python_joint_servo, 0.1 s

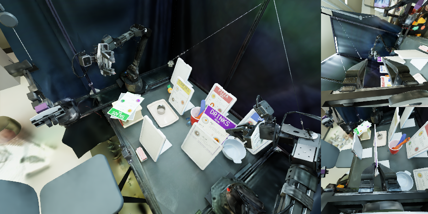R joints -78 -46 42 57 93 -68, 74 -263 300, -21 79 -58, 96 6 -27, 1. L joints -81 -35 43 99 80 -26, -174 222 417, -4 -99 13, -27 -11 -96, 46. Camera -306 -332 772, 37 53 -77, 82 -58 0
right.servo_j([-1.355, -0.795, 0.731, 0.988, 1.622, -1.192])
right.gripper.move(0.001)
left.servo_j([-1.415, -0.606, 0.744, 1.725, 1.390, -0.454])
left.gripper.move(0.046)

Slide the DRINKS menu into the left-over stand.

right.servo_j([-1.337, -0.810, 0.791, 0.987, 1.586, -1.222])
right.gripper.move(0.000)
